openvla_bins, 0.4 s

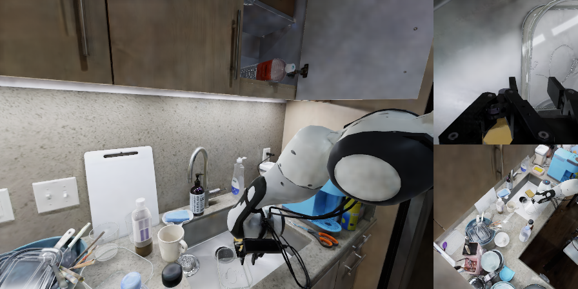R 129 488 729, -10 96 27, -99 -7 -12, 43. Camera 540, 3 -98 -21

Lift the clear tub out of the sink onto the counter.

127 146 132 128 128 128 125
